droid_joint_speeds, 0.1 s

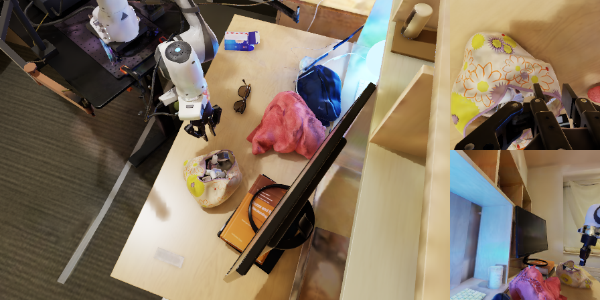R joints -13 27 -1 -114 9 155 -13, 651 -156 146, 24 0 -97, 14 99 4, 27. Camera 1074 -530 1138, -31 33 -89, 74 67 -1

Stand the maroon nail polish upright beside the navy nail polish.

[0.19, 0.21, -0.23, 0.41, -0.14, -0.34, 0.54, 0.69]
